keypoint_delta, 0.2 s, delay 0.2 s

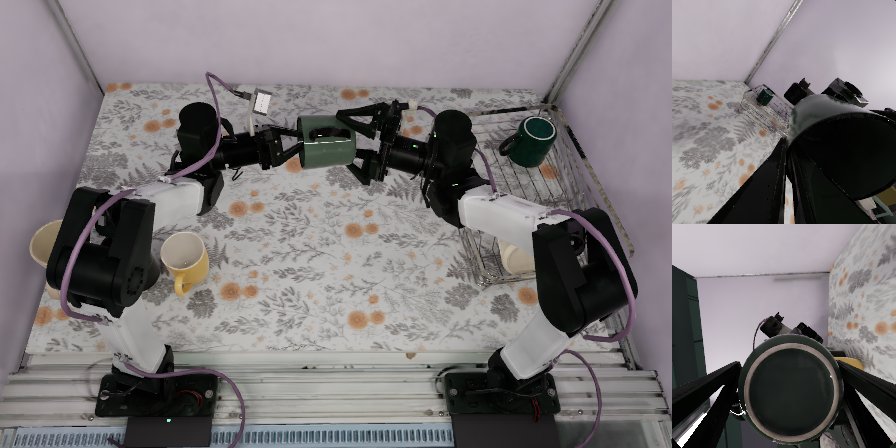R 40 652 557, -94 0 33, 0 100 -1, 92. L -23 679 573, 96 1 27, 21 -66 -72, 6. Camera 939, 4 86 51, 100 -4 0

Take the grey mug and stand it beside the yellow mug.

R500504500499502507501511496 L500500501499506505501497497
